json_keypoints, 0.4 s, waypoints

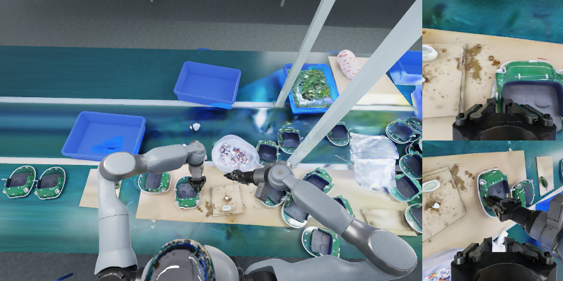R 417 -130 235, 25 63 -74, 21 71 67, 20. L 393 14 46, -34 -2 -94, -8 100 1, 14. Camera 77 -50 1233, 47 0 -88, 2 -100 1
{"right": {"points": [386.5, -205.2, 323.1, 412.5, -144.4, 220.9, 420.8, -115.7, 248.2]}, "left": {"points": [433.2, 15.5, 159.3, 391.1, 30.3, 46.6, 393.9, -3.2, 46.2]}}

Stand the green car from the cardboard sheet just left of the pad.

{"right": {"points": [386.3, -205.1, 323.0, 412.5, -144.3, 220.9, 420.9, -115.7, 248.0]}, "left": {"points": [433.3, 15.2, 158.1, 390.6, 37.1, 45.7, 394.6, -9.0, 44.7]}}
